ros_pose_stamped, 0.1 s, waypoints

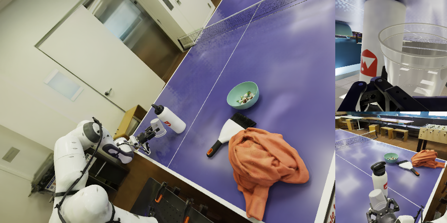R 517 431 117, 88 -43 -20, 42 90 -10, 77. Camera 249 -692 718, 30 84 -45, 50 -54 -68
pose: {position: {x: 0.5165, y: 0.4312, z: 0.1168}, orientation: {x: 0.136, y: 0.764, z: -0.173, w: 0.607}}
gripper: {position: 0.0767}

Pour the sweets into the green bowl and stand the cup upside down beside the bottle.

pose: {position: {x: 0.5917, y: 0.4604, z: 0.1046}, orientation: {x: 0.150, y: 0.782, z: -0.152, w: 0.585}}
gripper: {position: 0.0363}
